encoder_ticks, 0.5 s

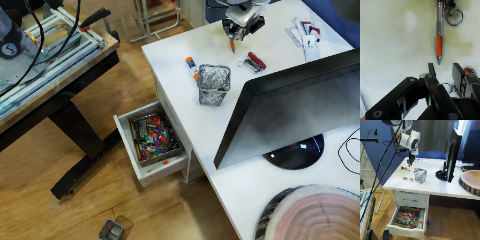R joints 23 55 32 -88 -16 138 99, 429 564 85, -17 18 -97, 69 72 2, 30. Camera 692 -46 666, -30 35 -89, 75 66 0
2307,2672,2410,1043,1861,3616,3174,30

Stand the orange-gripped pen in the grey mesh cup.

2283,2714,2443,1077,1896,3602,3143,30
